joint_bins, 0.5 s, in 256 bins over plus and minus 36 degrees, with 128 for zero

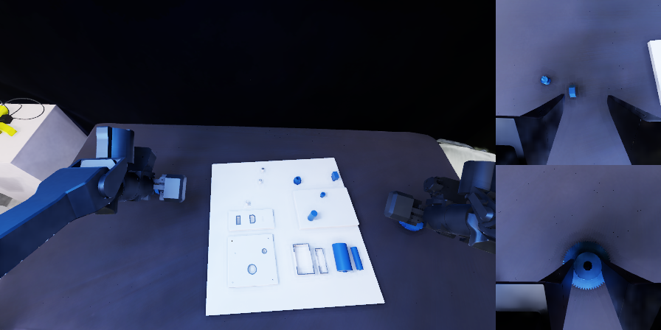R joints -20 103 62 -25 0 0, 373 -389 33, 38 -15 -91, -36 -93 0, 29. L joints 2 105 71 -28 0 5, 436 267 63, 46 1 -89, -4 -100 -3, 52. Camera 186 22 548, 55 2 -84, 1 -100 -1

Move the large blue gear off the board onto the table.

129 131 125 134 128 129 0 128 128 128 128 128 128 154
